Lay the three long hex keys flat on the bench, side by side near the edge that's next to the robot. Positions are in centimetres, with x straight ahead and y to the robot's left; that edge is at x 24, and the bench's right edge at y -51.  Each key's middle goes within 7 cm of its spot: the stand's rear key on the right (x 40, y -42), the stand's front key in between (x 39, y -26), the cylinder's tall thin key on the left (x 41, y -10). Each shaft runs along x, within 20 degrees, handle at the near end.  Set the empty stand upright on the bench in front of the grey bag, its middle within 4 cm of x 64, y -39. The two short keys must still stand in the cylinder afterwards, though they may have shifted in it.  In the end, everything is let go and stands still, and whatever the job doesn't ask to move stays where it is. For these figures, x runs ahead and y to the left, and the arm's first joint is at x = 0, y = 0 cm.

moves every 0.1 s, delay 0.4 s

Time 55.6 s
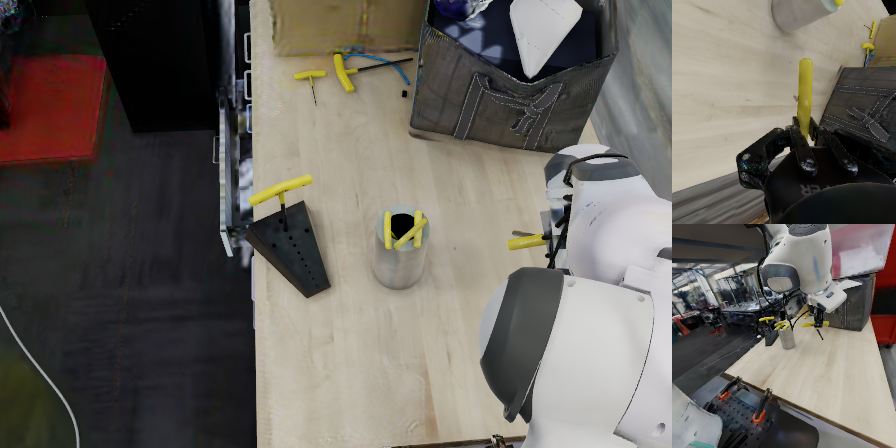C556 R595748408487584553483445582019e553622300

R525502494505494501490
R527504494505494501490
R529504494505495501490
R534505494506495501490
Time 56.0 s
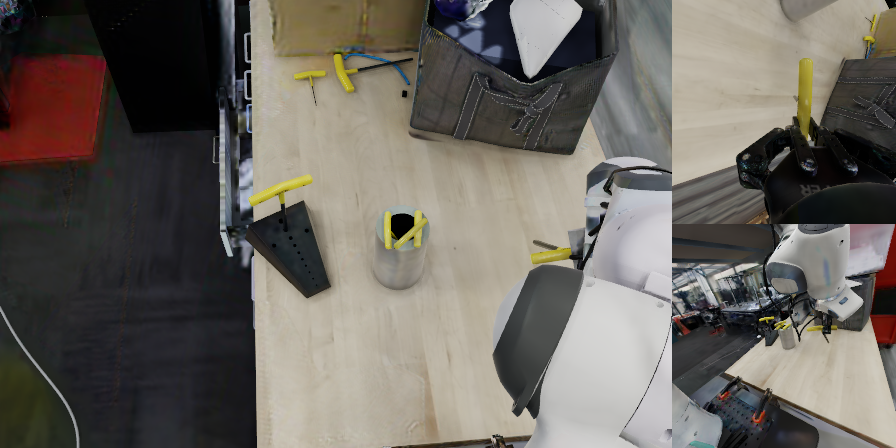C556 R604749401487582556484443581019e555622298

R529504498506495501490
R532504499506495501490
R535504499506495501490
R539505498507495500490
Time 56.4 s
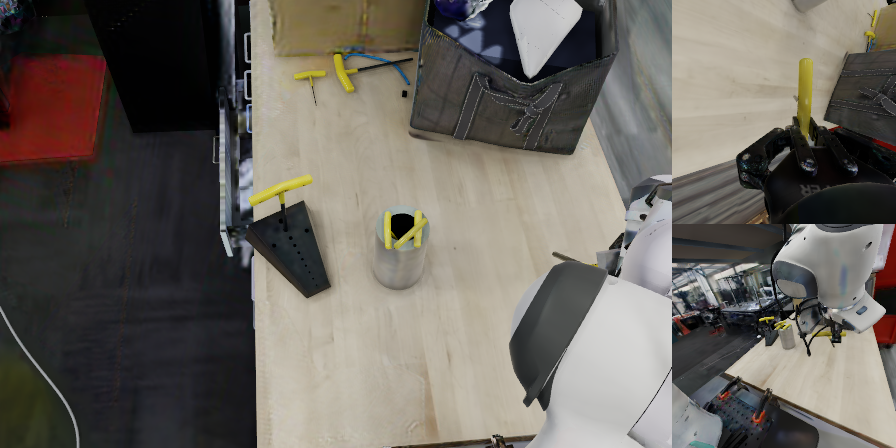C556 R613751394487581558485441579019e558622298

R533504502506495500490
R535505500506495500490
R537506499506495500490
R541507497507495500490
